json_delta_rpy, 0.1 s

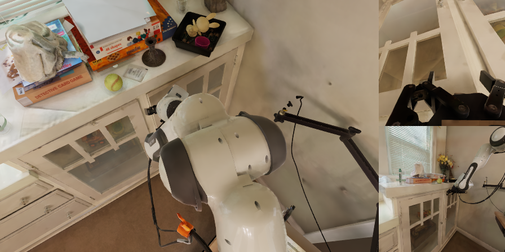R 635 -297 235, 56 -22 -80, 47 88 9, 88. Camera 176 13 1138, 31 -32 -90, -72 -69 0

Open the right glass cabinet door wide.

{"arm": {"position": {"x": 6.6, "y": -1.7, "z": -0.1}}}
